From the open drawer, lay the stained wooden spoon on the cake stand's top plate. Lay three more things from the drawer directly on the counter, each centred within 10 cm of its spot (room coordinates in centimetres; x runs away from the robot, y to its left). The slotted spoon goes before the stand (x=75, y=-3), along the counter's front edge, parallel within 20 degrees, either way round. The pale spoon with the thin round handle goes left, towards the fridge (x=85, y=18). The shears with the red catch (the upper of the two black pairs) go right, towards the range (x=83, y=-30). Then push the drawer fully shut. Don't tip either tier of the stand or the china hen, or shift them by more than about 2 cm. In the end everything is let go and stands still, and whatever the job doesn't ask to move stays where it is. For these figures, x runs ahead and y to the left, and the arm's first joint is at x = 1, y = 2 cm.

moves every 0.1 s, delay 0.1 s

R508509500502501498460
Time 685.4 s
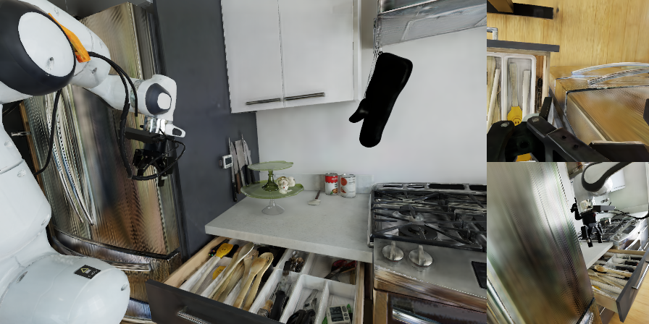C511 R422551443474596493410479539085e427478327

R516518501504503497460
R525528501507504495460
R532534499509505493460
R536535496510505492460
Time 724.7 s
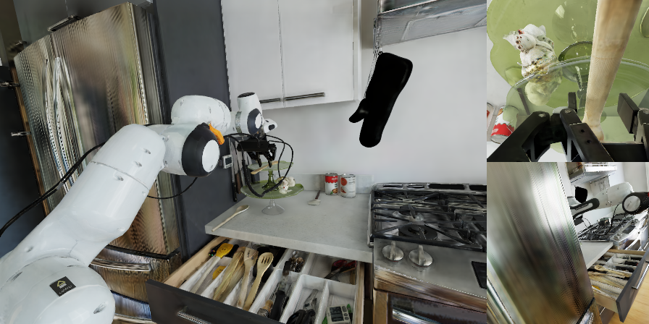C511 R525557523519588543410498543042e464515385

R486464472
R480477459498500501489
R477490451497500501489
R475500446497500500491
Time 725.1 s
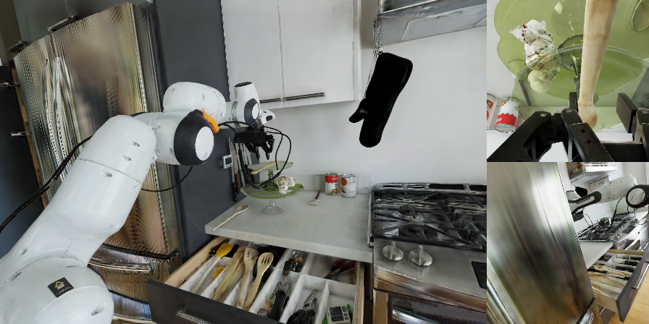C511 R522547519519588544410497543036e462508380

R474506443
R473508442
R473507442
R473506442
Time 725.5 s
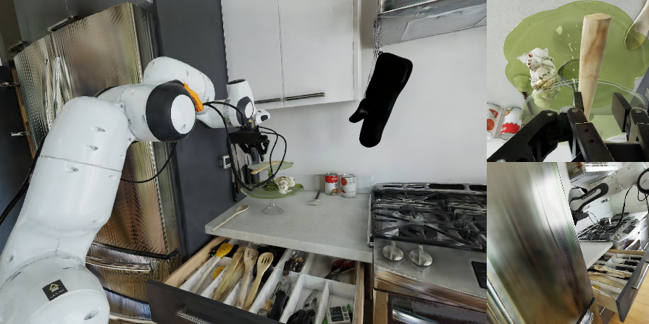C511 R516547506518588543410497544031e456495367

R474505443
R476506444
R477508445
R479511447
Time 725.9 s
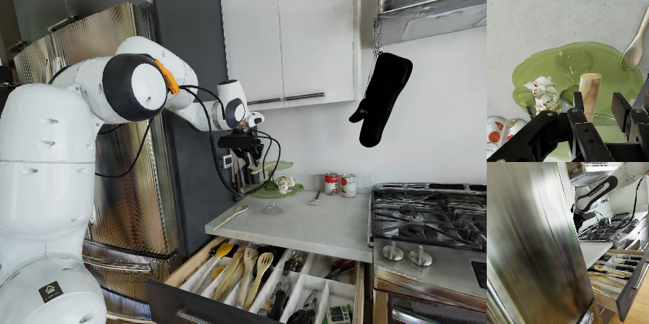C511 R509550491518589542411497545031e448486355

R481513449499498498500
R484516452499498498500
R486518455499497498500
R489521458499497498500
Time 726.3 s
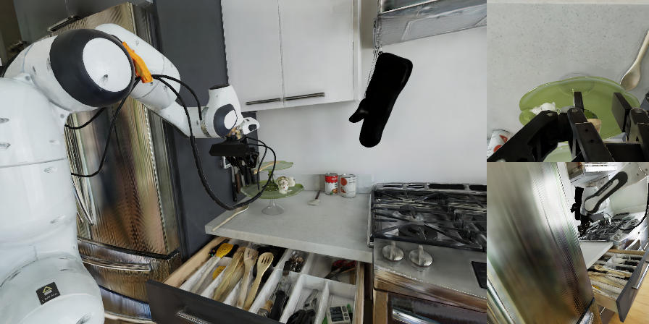C511 R504556477518590541410498544031e440481345

R492524460499497498500
R495526464498497498500
R497527467498497499500
R499528471499497499500
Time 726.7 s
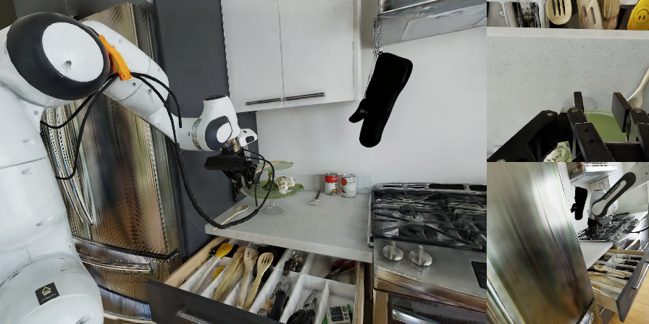C511 R501566465518591538410499544031e435479339

R501529474499496499500
R502530476499496498500
R503530478499496498500
R502530479499496498500
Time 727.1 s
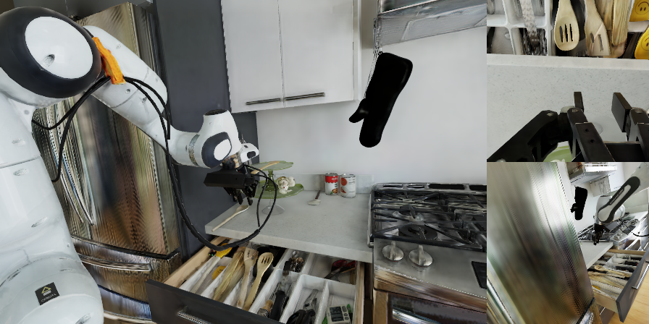C511 R501578455517592536409501543031e433479337

R502530480498496499500
R503531482498496499500
R504532484499496499500
R504534487499496499500
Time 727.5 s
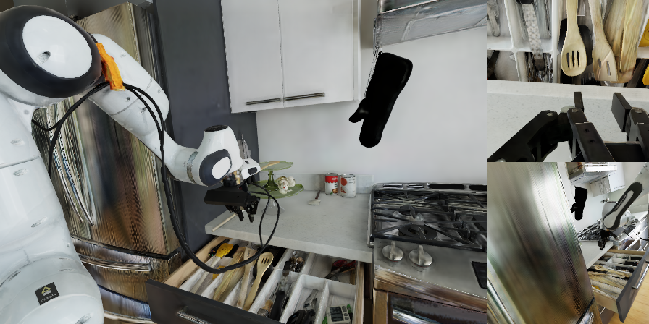C511 R501590446517593533409502541031e434479337

R505536489499496499500
R505539492499496499500
R506540494499497499500
R506540497500497499500
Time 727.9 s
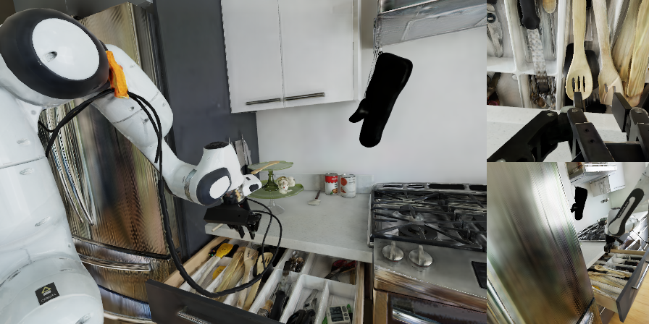C511 R501602438517593531409503540031e436479339

R507537500500497499500
R507528505500496499500
R507523508500497499500
R507519510501497499500
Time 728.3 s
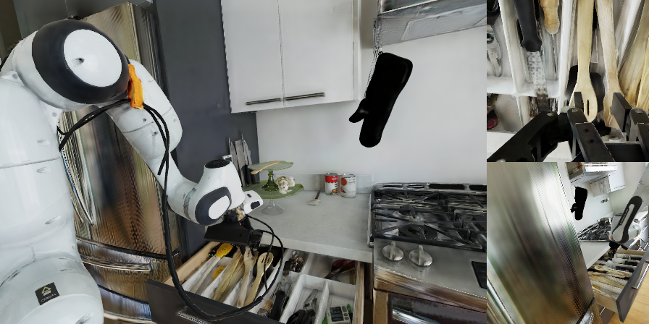C511 R501614434517594530408504540031e441481343

R507516511501497499500
R507512511501497500500
R506510512501497500500
R506508513501497499500
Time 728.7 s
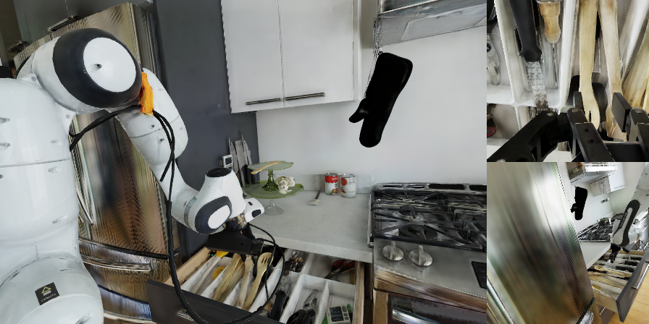C511 R501619432517594530408504540031e444482346

R506508514501497499500
R505508514501497499500
R505506514501497499500
R505506514501497499500
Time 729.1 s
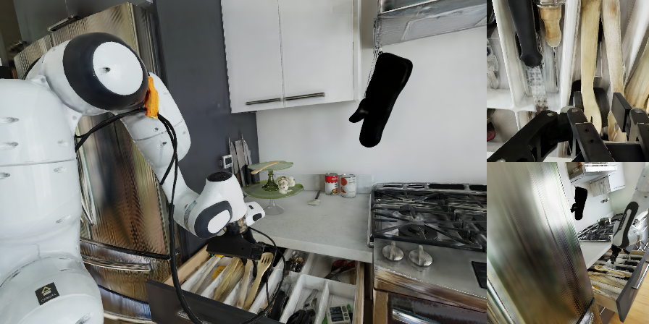C511 R502621432517594530408504540031e445483348

R505506514501497499500
R505504514501497500500
R505502515501497500500
R505500516501497500500
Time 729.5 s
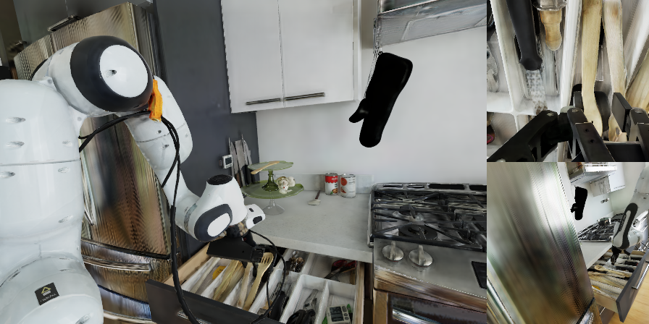C511 R502623431517594529408504540031e446483349

R505499517501497499500
R504499517501497499500
R504499517501497499500
R504499517501497499500
R503500514
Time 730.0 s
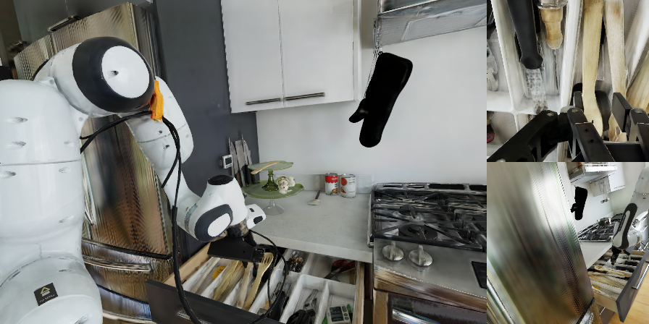C511 R502623432517594530408504539031e447484350

R502501510
R501501504
hold
R501499498
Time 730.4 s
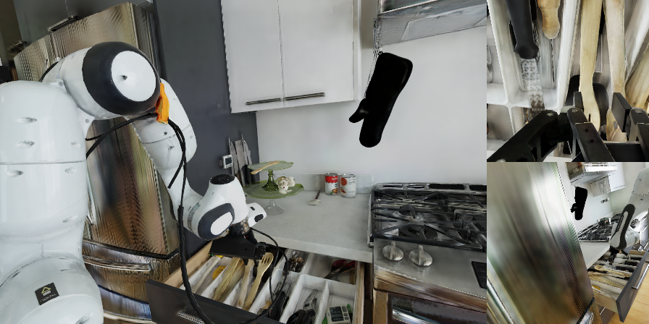C511 R503624436517594531407504537031e448484352

R501499497
R501499497
R502511501
R504524504
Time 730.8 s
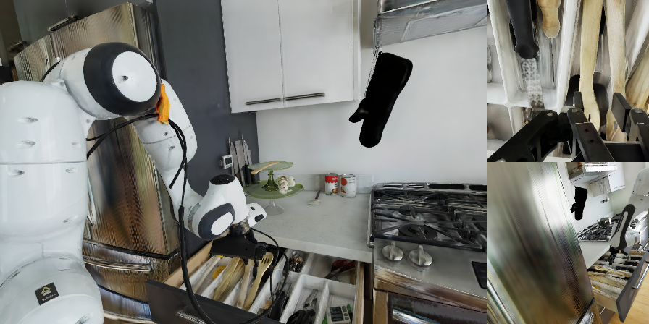C511 R503624436517594531407505537031e449485352

R505536507
R505542510
R505536510
R505531510
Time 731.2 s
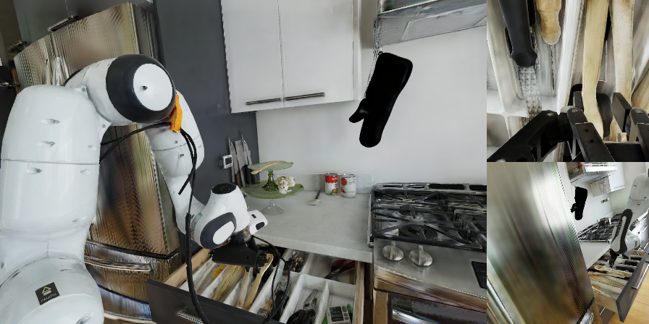C511 R504632436517594531407505537031e454488357

R505525510
R504521509
R503515507
R503513506
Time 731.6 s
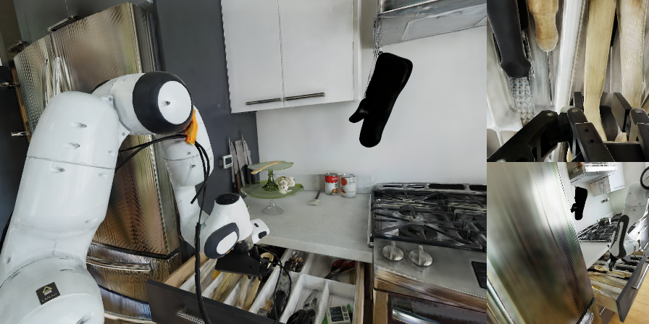C511 R505639438517594531407505537031e459493363

R503511505
R503510505
R502510504
R502510504
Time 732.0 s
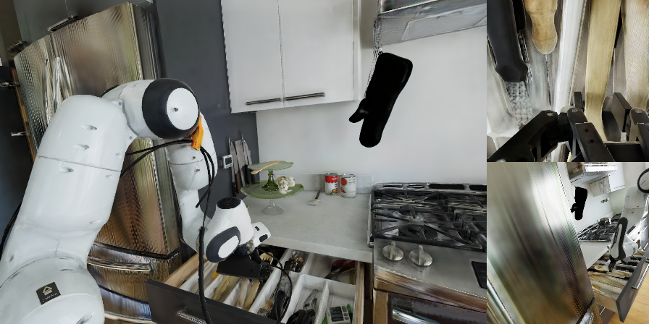C511 R505642439517594531407505537031e461495365

R501510504
R501508504
R501505503
R501503502
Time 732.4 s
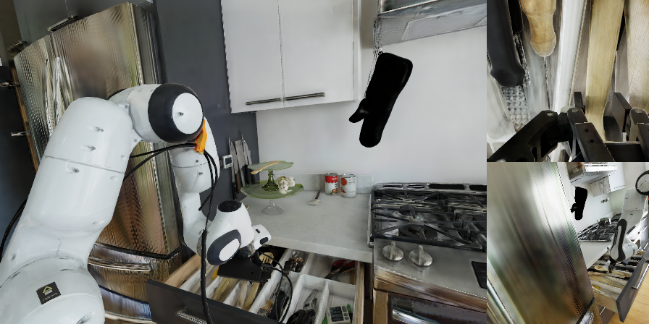C511 R505645440517594531407505537031e462497367

R501501502
hold
hold
hold
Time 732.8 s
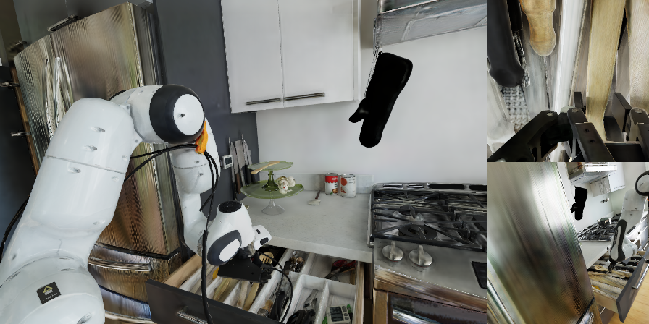C511 R506645440517594531407505537031e463497367

R500501500500501501469
R500501500500501501469
R500501500500501501472
R500501500500501501479
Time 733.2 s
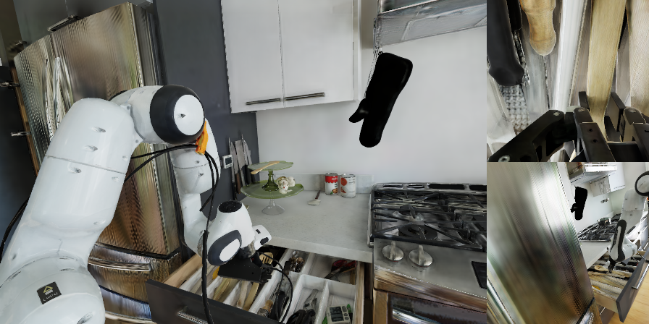C511 R506645441517594531407505537022e463497367

R500501500500501501479
R500501500500501501479
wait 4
R499496499
R498491499499500501490
R495480492495500504490
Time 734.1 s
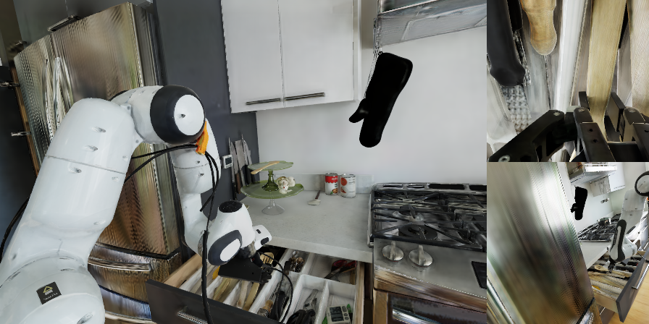C511 R506645441517594531408504538022e462497367

R491470484492499506490
R488459476490499506490
R485450471491499505490
R485441475493499503490
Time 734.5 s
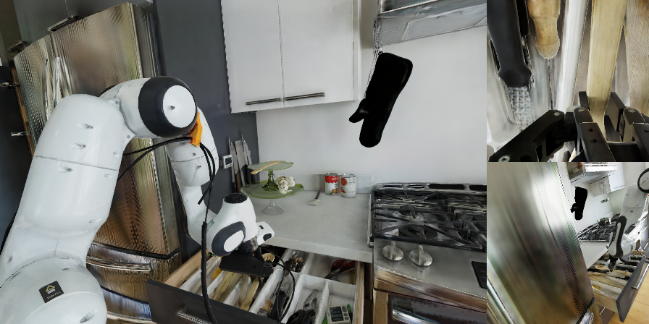C511 R506641438512596524407502538022e459493364

R485436479495500501490
R486437482496500500490
R486440484496500499490
R487448485497500499490
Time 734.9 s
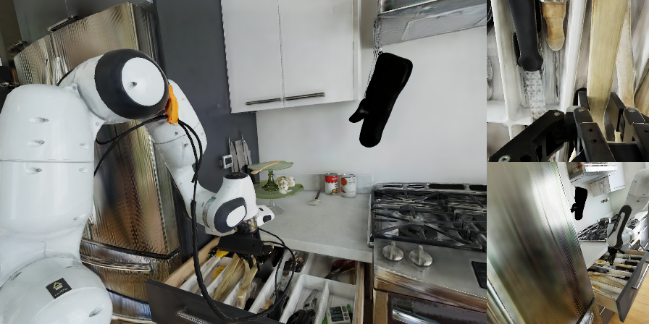C511 R505626435510598519407502538022e450486354

R487455486497500499490
R488463487
R489468488
R490475489
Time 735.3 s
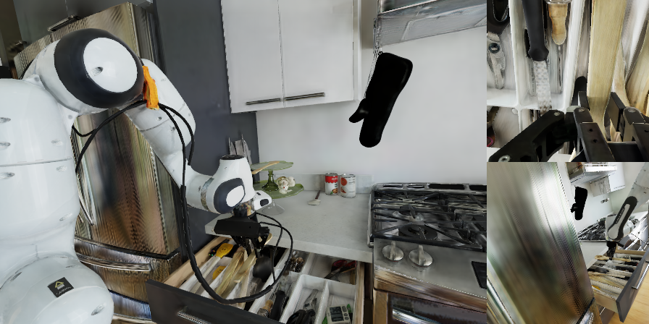C511 R505614434511598517408503538022e444482346

R490480490
R490486491
R490489492
R491492492
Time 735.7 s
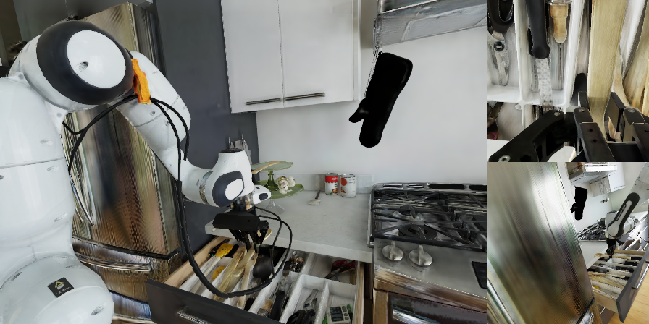C511 R504610434511598517408503539022e442481343

R491493492
R491493492
R491493492
R492493493
R494494494
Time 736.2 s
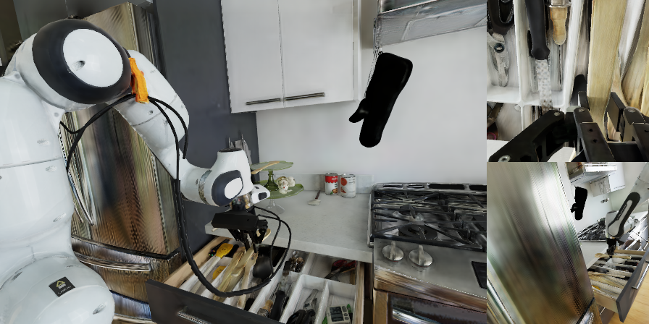C511 R503609433511598516408504538022e441481342

R496496496
R499498498
hold
R501502501
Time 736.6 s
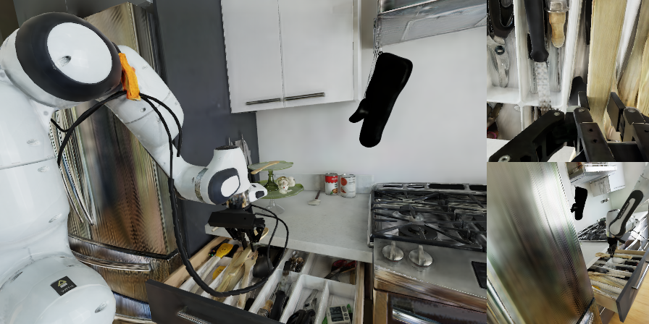C511 R502608431511598517407504538022e440480340

R501502502
R501502502
R504501506499492499490
R507500510498485497490
R509498513498478497490
R512497517499474497490
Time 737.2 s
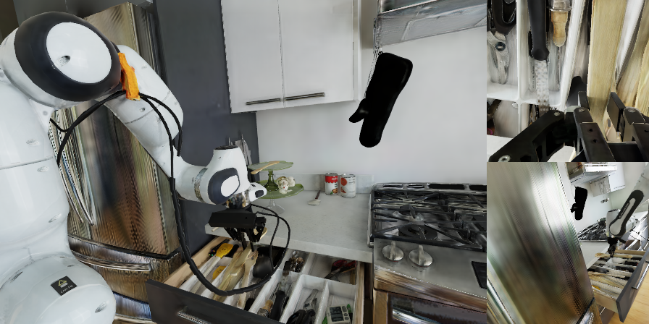C511 R502607431511598516405506531021e440480340

R514498519500472498490
R514499521500471499490
R513500522500471500490
R513500524501470501490
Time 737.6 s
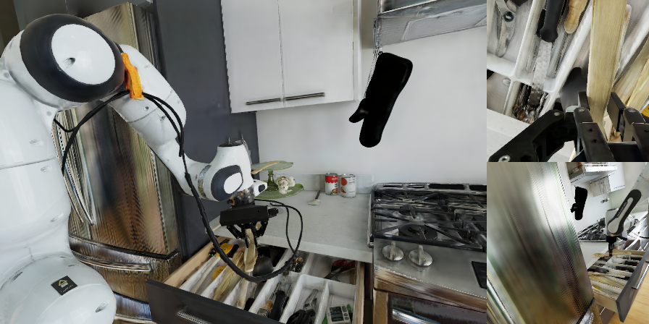C511 R504606434511598518401510505021e441480341

R513500525501470501490
R514500527501470501490
R516500528501471501490
R517500530502471501490
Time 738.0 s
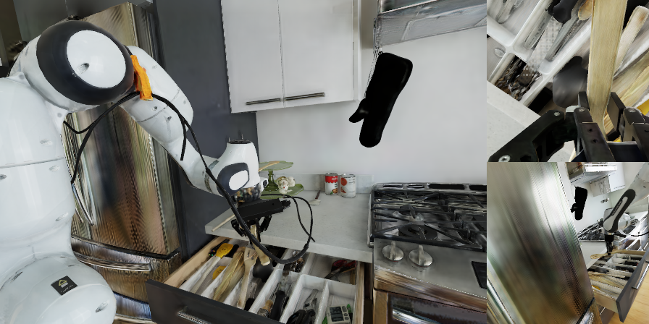C511 R507604438506598520403511476021e443481344

R519501532502471501490
R520502534502471501490
R522503538502471501490
R524504542503471502490
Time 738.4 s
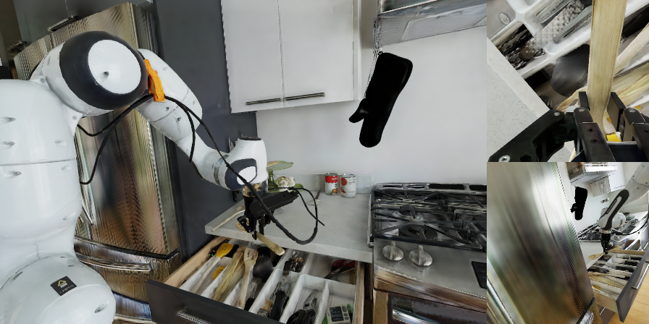C511 R510603444501598521414511450021e446483349

R526505548503472502490
R527506553504472502490
R527507557504472502490
R527509559504473503490
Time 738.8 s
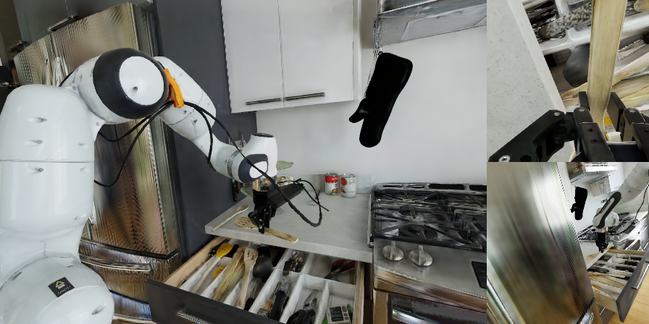C511 R516602454496598520431512428021e452487356

R525515558504477503490
R522520554504481504490
R517520544504487504490
R512523537503491504490
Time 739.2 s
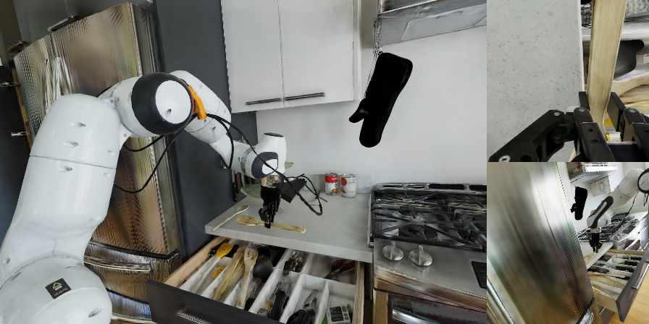C511 R522604466492598519448512416021e459495365

R508522531503494503490
R506520527503495503490
R505516522503496503490
R504514520503497503490
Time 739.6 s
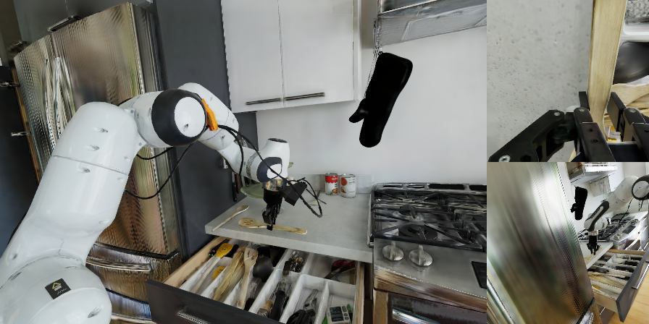C511 R523609472490598519452512413021e463500371

R504513518503498503490
R503513517503498503490
R502513516502498503490
R502511515502498503490
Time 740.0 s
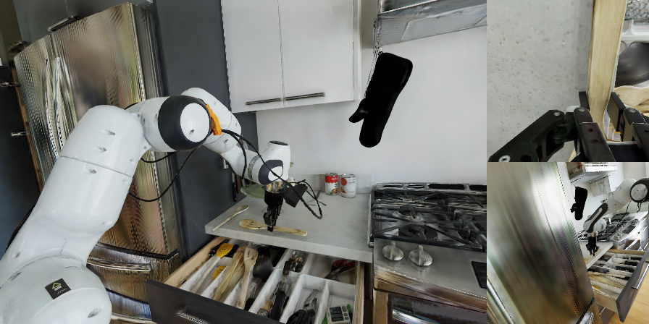C511 R524612474490598519452512413021e465502373

R502511515502498502490
R502512515503498502490
R501511514503498502490
R501509513503498502490
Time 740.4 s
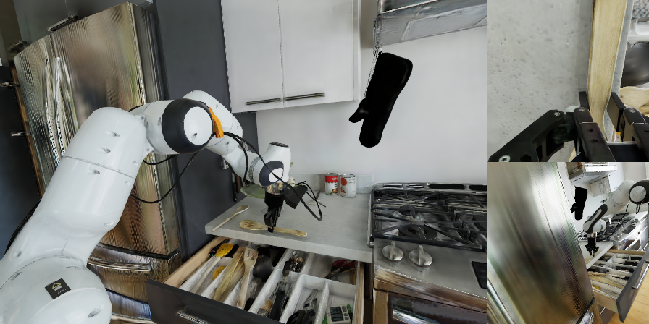C511 R524613475489598519452511413021e466504374

R502508512503498502490
R502506512503499502490
R502506511503499502490
R502506511503499502490
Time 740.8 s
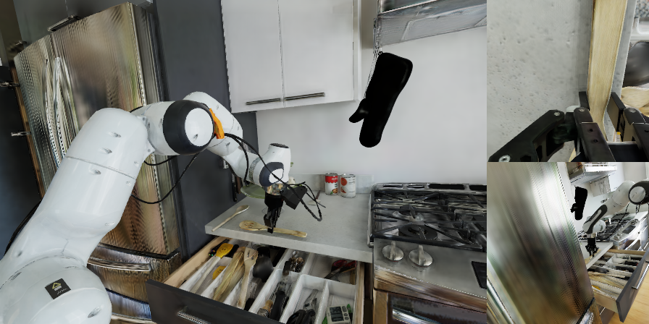C511 R524614476489598519452511413021e466505374

R502506510503499502490
R502505507
R502502505
R501500503
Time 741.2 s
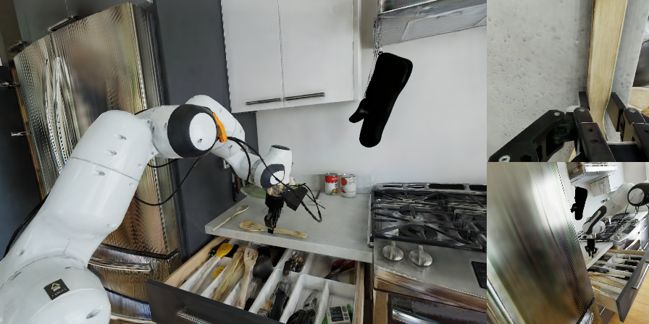C511 R524615478488597520453512412021e467506375

hold
hold
R498500500
hold
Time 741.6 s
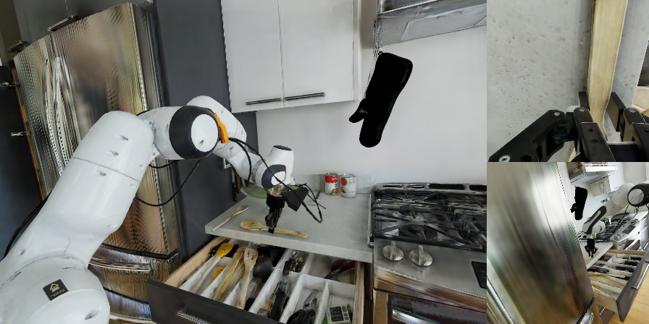C511 R525615478487597521453513413021e468507375

hold
hold
hold
R499500499499500499514
R499500499499500499513
